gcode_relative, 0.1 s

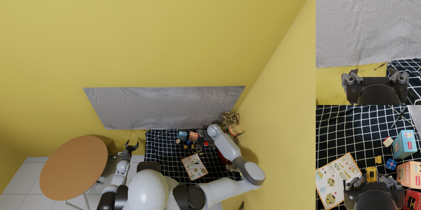R 442 -370 110, 6 33 -94, 98 -17 0, 27. L 536 207 77, 95 -13 -30, -14 -99 0, 90. Camera -112 -43 1232, 70 0 -71, -2 -100 -2

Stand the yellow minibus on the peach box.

T1 G91 G1 X24.0 Y-3.4 Z7.4 A0.2 B-0.2 C-2.4 S0.0
